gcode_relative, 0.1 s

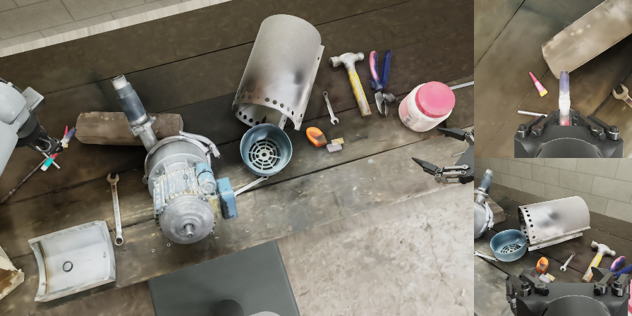R 304 -564 262, 71 40 -59, 51 -86 4, 89. L 587 263 120, 7 2 -100, -77 -63 -7, 16. Camera 186 -95 1073, 25 -7 -97, -29 -96 0

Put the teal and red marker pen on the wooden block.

T2 G91 G1 X6.3 Y-6.7 Z0.2 A-0.1 B0.0 C-0.6 S0.0
